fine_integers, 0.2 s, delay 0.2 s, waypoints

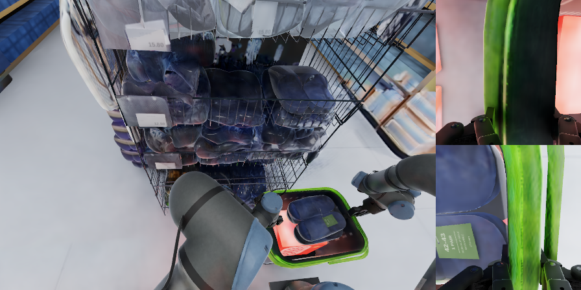R 338 -795 404, -3 36 -93, 5 -93 -36, 27. L 312 -341 418, 0 -18 -98, 5 -98 18, 51. Camera 41 -17 1399, 62 -11 -77, -9 -99 7
33765,-79539,40362,-27674,-787,246,2709,31212,-34057,41848,29610,728,-58,5061

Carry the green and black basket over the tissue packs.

33785,-79700,40042,-27756,-718,126,1491,31740,-34243,41639,29538,718,-11,3825
